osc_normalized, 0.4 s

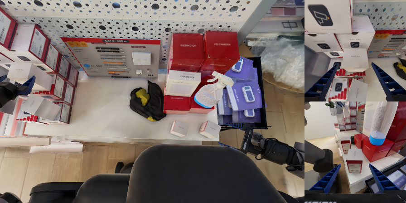R 217 -308 91, 35 86 -37, 93 -38 0, 91. L 368 513 309, 82 0 -58, 0 -100 0, 99. Camera 145 21 838, 28 1 -96, 4 -100 0

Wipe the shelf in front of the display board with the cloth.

[0.000, 0.000, 0.000, 0.000, 0.000, 0.000, -0.82, -0.090, 0.003, 0.061, 0.000, 0.000, 0.000, -1.00]
